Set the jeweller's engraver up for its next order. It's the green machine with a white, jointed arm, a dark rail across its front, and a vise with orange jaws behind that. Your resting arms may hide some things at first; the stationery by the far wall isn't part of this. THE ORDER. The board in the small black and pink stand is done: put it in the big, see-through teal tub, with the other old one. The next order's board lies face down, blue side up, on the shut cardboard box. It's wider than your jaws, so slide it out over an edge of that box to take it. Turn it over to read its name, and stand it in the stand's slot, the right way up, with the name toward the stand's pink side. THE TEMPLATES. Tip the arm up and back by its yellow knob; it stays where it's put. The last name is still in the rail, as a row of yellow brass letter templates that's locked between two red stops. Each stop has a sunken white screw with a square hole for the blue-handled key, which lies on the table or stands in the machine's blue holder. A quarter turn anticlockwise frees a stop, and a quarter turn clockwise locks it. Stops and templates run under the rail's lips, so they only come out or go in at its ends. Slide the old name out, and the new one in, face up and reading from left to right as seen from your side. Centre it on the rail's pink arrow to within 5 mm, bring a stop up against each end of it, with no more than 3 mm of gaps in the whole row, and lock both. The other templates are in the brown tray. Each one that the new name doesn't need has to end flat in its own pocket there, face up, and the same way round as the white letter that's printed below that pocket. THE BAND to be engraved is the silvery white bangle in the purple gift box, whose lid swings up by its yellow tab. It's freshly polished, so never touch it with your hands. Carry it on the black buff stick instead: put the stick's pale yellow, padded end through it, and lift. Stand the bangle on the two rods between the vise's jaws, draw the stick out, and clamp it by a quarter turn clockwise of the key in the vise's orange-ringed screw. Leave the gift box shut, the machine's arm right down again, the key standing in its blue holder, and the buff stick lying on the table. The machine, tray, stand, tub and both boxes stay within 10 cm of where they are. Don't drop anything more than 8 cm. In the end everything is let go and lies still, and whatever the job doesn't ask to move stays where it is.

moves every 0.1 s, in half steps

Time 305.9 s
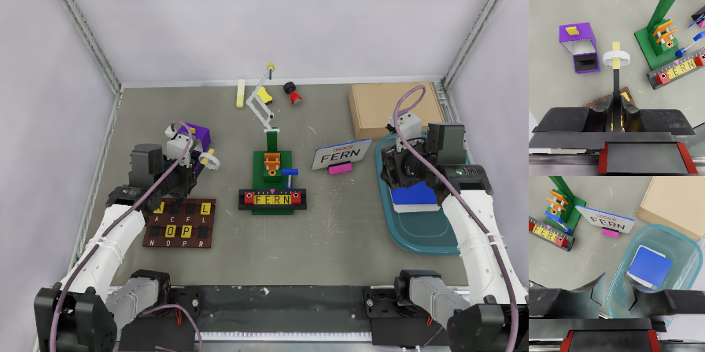C561 R573691358469570564590500543039 L452706362534566567590497457016

L595462476491470496490
L594450495495462495490
L593450507497456495490
L592466519496450499490
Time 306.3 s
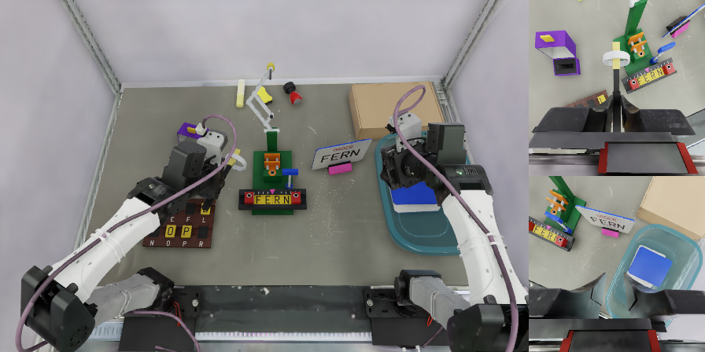C561 R573691358469570564590500543039 L471699359532568566592494461016

L592474527498446501490
L592482538503444503490
L592486544507444504490
L583498546511448505490
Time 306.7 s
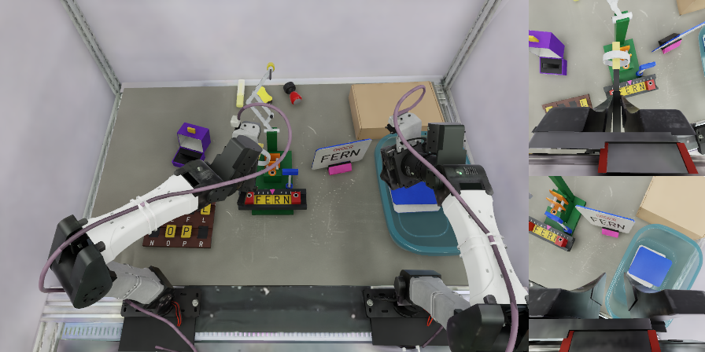C561 R573691358469570564590500543039 L488698362522570568597495475016

L579504547513450505490
L556512541515458506490
L539512535515464506490
L515512524513472505490
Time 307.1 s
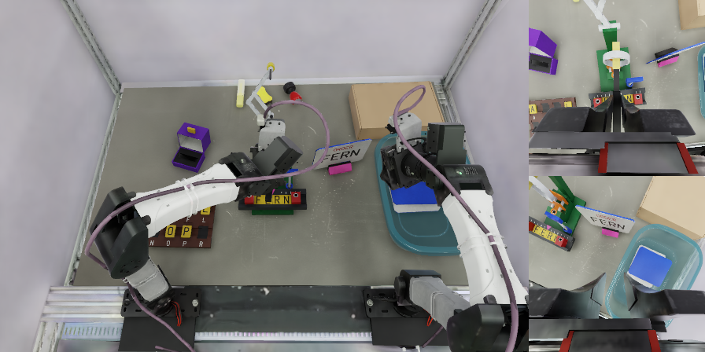C561 R573691358469570564590500543039 L502702367509569572600498490016

L501512519514478503490
L494512515512482503490
L493514513512486503490
L493518511509488504490
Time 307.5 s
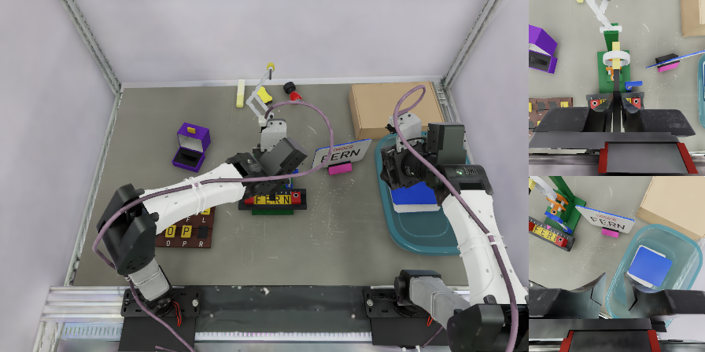C561 R573691358469570564590500543039 L503703368506568573600497495016

L492522508509490506490
L488520505506492508490
L487518503506492508490
L487514503506492508490
